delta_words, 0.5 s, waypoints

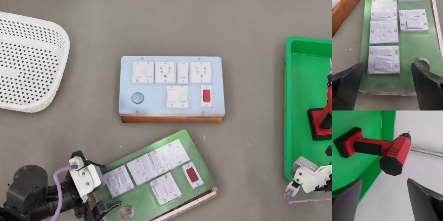R 390 813 279, -10 38 92, 1 -93 38, 75. L -106 886 203, 84 36 41, 44 1 -90, 79. Camera 962, 2 92 39, 100 -2 0

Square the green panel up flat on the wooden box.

R right 8 down 2 away 1 cw 2 tipright 2 close 1 L right 3 up 13 away 12 tipaway 4 ccw 1 tipright 2 open 1
